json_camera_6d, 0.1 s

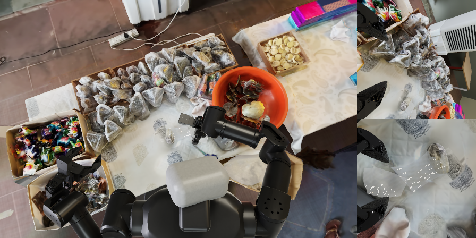R 94 80 1384, -15 23 96, 29 -92 27, 80. L -397 142 1155, 30 -55 78, 93 36 -10, 92. Camera 1381, -1 -30 -96
{"right": {"position": [0.094, 0.080, 1.384], "rotation": [-0.945, -0.320, -0.070, 0.291, -0.919, 0.266], "gripper": 0.080}, "left": {"position": [-0.397, 0.142, 1.155], "rotation": [0.229, -0.754, -0.616, 0.926, 0.364, -0.101], "gripper": 0.092}}

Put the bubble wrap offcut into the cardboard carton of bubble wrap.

{"right": {"position": [0.098, 0.077, 1.389], "rotation": [-0.963, -0.265, -0.056, 0.240, -0.930, 0.280], "gripper": 0.083}, "left": {"position": [-0.397, 0.142, 1.155], "rotation": [0.229, -0.754, -0.616, 0.926, 0.364, -0.101], "gripper": 0.092}}
